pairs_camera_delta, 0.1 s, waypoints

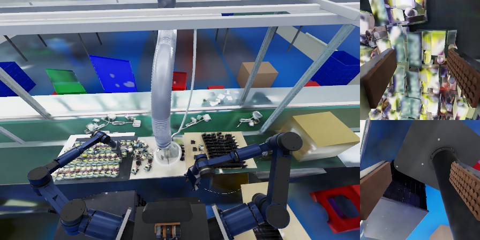R 65 434 957, -14 72 68, 54 63 -56, 60. L -510 277 1264, -1 45 90, 11 89 -44, 53. Camera 1189, -2 -65 -76

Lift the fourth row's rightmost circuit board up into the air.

R: position x=+0 y=+1 z=+0 rotation rx=+0.0 ry=+0.0 rz=-0.2 grip=+1 | L: position x=+0 y=+3 z=+2 rotation rx=+0.1 ry=+0.3 rz=+0.1 grip=+2
